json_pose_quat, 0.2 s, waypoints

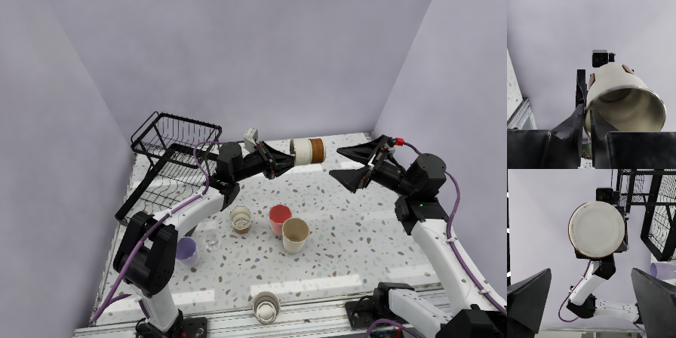R 300 -189 369, 71 71 2, 3 0 -100, 88. L 355 -86 328, 34 -94 2, -1 1 100, 7. Camera -108 56 873, 63 -3 -78, -9 -100 -3
{"right": {"position": [0.300, -0.189, 0.369], "rotation": [0.657, -0.649, 0.261, -0.281], "gripper": 0.088}, "left": {"position": [0.355, -0.086, 0.328], "rotation": [0.702, 0.691, 0.119, 0.126], "gripper": 0.007}}

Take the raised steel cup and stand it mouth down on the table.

{"right": {"position": [0.302, -0.187, 0.369], "rotation": [0.658, -0.649, 0.255, -0.284]}, "left": {"position": [0.355, -0.086, 0.325], "rotation": [0.700, 0.693, 0.121, 0.125], "gripper": 0.000}}
